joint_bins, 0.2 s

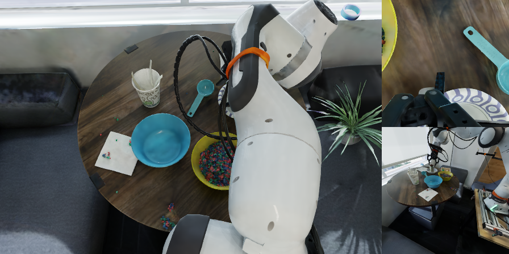R joints -17 44 -2 -61 29 96 44, 728 -102 132, 2 49 -87, 93 32 20, 66. Camera 275 -13 796, 46 1 -89, 1 -100 0

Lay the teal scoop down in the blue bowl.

139 128 126 129 112 132 116 191
